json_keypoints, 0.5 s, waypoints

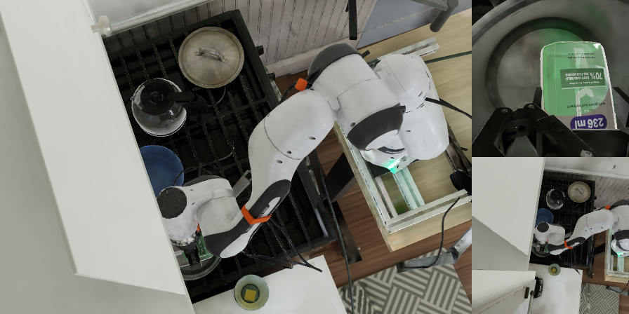R 617 93 92, 2 20 -98, 2 98 20, 73. Camera 559 264 1640, -9 -23 -97, -93 37 0
{"arm": {"points": [614.3, 68.7, 209.1, 615.8, 47.4, 82.1, 617.8, 138.9, 101.2]}}

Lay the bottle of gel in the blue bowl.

{"arm": {"points": [618.1, 46.5, 329.1, 618.1, 44.7, 206.2, 619.4, 97.1, 217.1]}}
